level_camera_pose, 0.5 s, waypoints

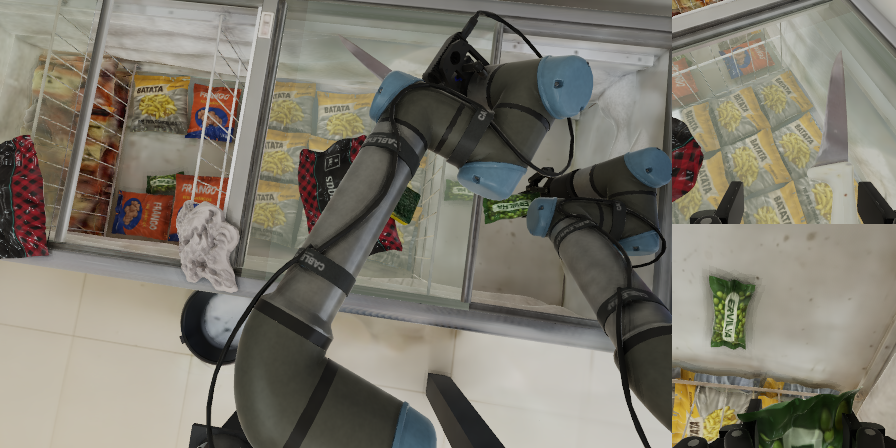R 416 1033 147, -34 93 -10, 9 -7 -99, 51. L 105 743 318, -49 80 34, 55 -2 83, 76. Camera 1343, -6 99 10, 100 6 0
R604758287466593490509493401051 L526686329451580534555498583076

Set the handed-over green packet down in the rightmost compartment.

R592811281446583487509491401011 L541699334442566547563501577076
